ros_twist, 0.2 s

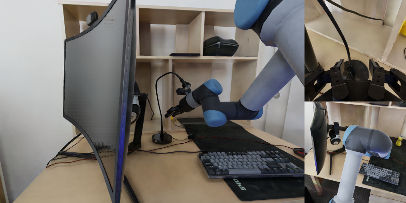R 781 167 156, 66 46 -59, 52 -85 -8, 49. Camera 22 393 375, 97 -16 -18, -16 -99 -1

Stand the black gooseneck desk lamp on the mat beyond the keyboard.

twist: {linear: {x: -0.003, y: 0.025, z: 0.021}, angular: {x: 0.02, y: -0.18, z: 0.26}}
gripper: {position: 0.049}
